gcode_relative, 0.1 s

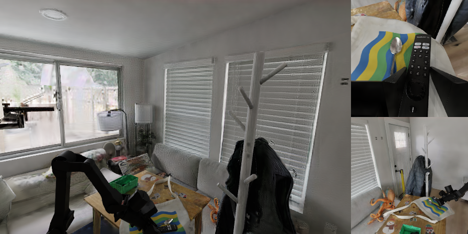R 335 -207 40, 70 -25 -67, -34 -94 0, 36. Camera -108 -745 653, 70 70 -15, 71 -70 4

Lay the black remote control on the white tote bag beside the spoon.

G91 G1 X0.3 Y0.0 Z-1.8 A0.0 B0.0 C0.0 S19.7
